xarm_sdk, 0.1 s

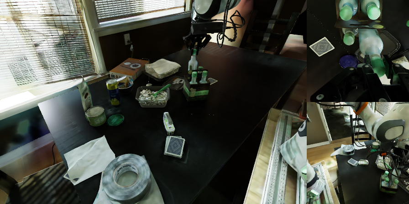R 523 -252 255, 15 -17 -97, 72 69 -1, 25. Camera 186 498 531, 52 -62 -59, -78 -62 -4
arm.set_servo_cartesian([522.6, -252.0, 255.2, -179.3, 13.2, 133.7])
arm.set_gripper_position(241)

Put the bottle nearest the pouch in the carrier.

arm.set_servo_cartesian([522.4, -249.9, 244.6, -180.1, 14.5, 132.9])
arm.set_gripper_position(2)
